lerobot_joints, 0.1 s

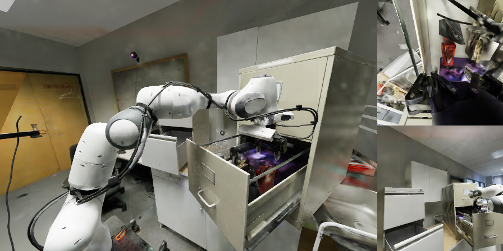R joints -32 22 -16 -73 10 109 -20, 542 -502 358, 23 -13 -96, 47 88 -1, 76. Camera -84 -493 639, 81 53 -24, 54 -84 -5
{"j1.pos": -32.0, "j2.pos": 22.3, "j3.pos": -15.9, "j4.pos": -72.8, "j5.pos": 10.2, "j6.pos": 109.4, "j7.pos": -19.8, "grip.pos": 87}

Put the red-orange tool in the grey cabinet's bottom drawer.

{"j1.pos": -32.8, "j2.pos": 22.4, "j3.pos": -15.2, "j4.pos": -72.6, "j5.pos": 11.1, "j6.pos": 108.8, "j7.pos": -21.5, "grip.pos": 87}
